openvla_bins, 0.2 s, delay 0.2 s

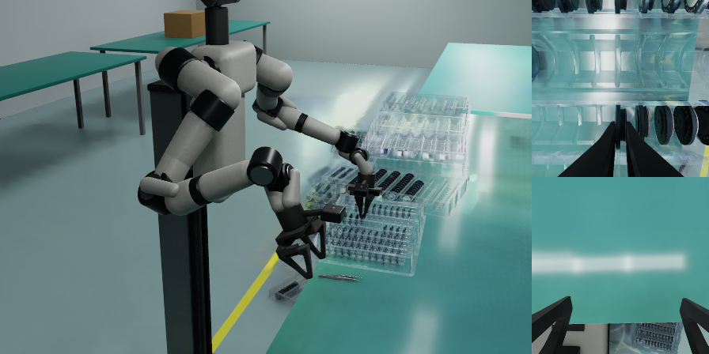R 101 181 1255, 43 89 15, -37 32 -87, 89. L 315 121 1953, -8 99 12, -95 -11 30, 9. Base. Camera 830, 0 -94 -34

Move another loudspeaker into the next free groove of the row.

128 128 128 128 128 128 254 128 129 128 128 128 128 11 128 128 128
